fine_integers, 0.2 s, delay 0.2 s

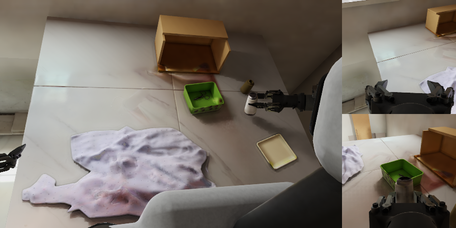R 516 -364 105, 34 82 -47, 93 -37 2, 38. L 298 447 227, 75 -31 -58, -39 -92 -1, 89. Camera -12 202 857, 51 -24 -83, -12 -97 21
51551,-36418,10526,-18901,-13052,-11582,3820,29839,44667,22710,25895,-5347,13464,8940

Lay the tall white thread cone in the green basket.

53563,-29767,11020,-20180,-17829,-7169,2772,29840,44667,22710,25895,-5347,13464,8940
